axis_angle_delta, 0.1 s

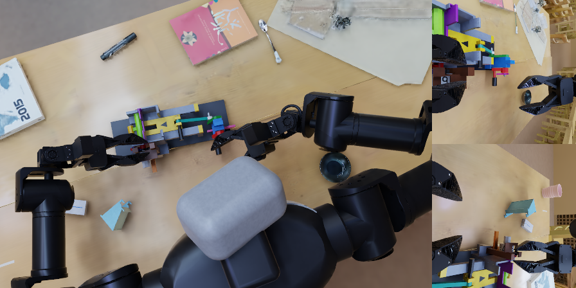R 245 -36 159, 0 80 -61, 100 0 0, 55. L 345 138 147, -14 -87 -48, -99 16 -1, 25. Camera 96 24 1403, 15 -6 -99, -35 -94 0

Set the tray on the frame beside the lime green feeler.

right position: 0.0 0.0 0.0; rotation: -0.18 -0.94 -0.28 0.1
left position: -0.3 0.4 0.3; rotation: 0.38 -0.48 -0.79 6.2; gripper: 2.7
